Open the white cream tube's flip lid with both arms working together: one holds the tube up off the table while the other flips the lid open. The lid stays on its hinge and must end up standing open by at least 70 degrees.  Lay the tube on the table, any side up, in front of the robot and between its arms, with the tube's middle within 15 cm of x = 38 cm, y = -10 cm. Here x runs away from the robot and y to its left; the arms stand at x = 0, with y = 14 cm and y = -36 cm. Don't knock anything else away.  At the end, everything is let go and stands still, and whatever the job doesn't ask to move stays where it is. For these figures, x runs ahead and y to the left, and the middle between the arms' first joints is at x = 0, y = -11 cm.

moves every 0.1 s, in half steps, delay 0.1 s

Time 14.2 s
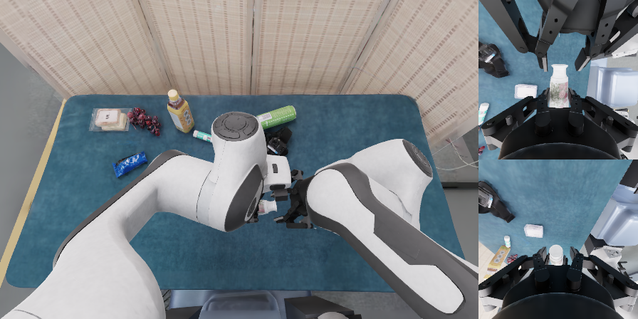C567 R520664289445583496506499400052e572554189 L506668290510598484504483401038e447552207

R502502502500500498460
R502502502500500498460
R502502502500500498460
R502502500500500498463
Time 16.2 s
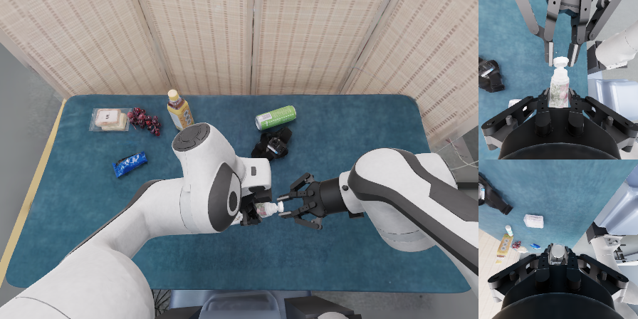C567 R524664288420560497504501400028e575553196 L509673288541589481497481402038e446552207

R487514504496496558490 L484518512512496457490
R489516509497496556490 L488518517512496457490
R491518509497496556490 L489520519512496457490
R492522511495496554490 L493524519510496457490
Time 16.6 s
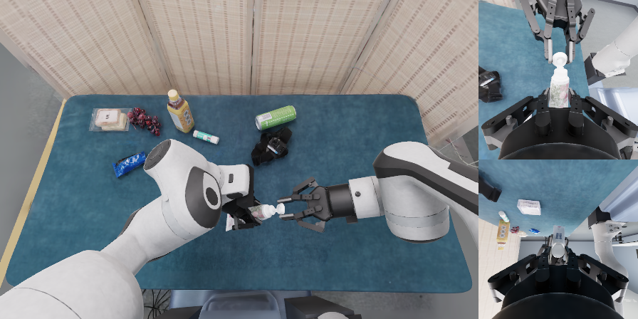C567 R523663288406535497504502400028e573553211 L510674287561578484494484401038e444552209

R494524511495496550490 L495528520507496459490
R496526514495496538490 L493526521506496469490
R496526514495498536490 L495526522506496471490
R498522512495498540490 L499522522508496467490
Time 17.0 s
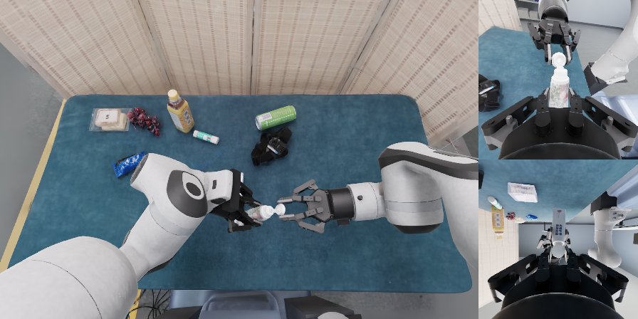C567 R523665288401514495505501400028e566555231 L510677287574566485492486401038e444553214

R501516510498500534490 L499516520508498471490
R501518510498500530490 L497516520507498475490
R499518510499500526490 L495518520507496479490
R498514512500500518490 L493512521508496483490
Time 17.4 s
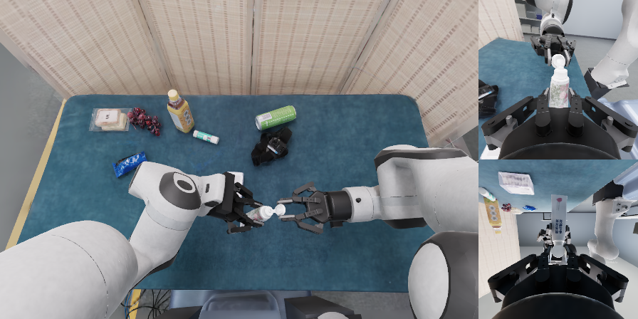C567 R523666288400498495505500400028e561561244 L512678287582556485491488401038e443554219

R500512512500500512490 L493508521508496489490
R500510512499500508490 L491506523507496493490
R500506512 L491504523507498495490
R500506512 L491502523507498495490
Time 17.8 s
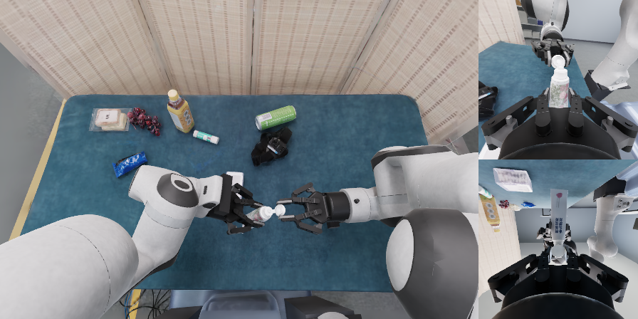C567 R523666288400495494506500400028e560563249 L512679287583553486491488401038e443554221

R501506510 L491504521507498495490
R499508510 L489504521507498495490
R499508510 L489504521507498495490
R499508510 L489504521507498495490
R499508510 L489504521507498495490
R499508510 L489504521507498495490
R499508510 L489504521507498495490
R499508510 L489506521507498495490
R499508510501502504521 L489506521506498497490
R499508510501502504521 L489506521506498497490
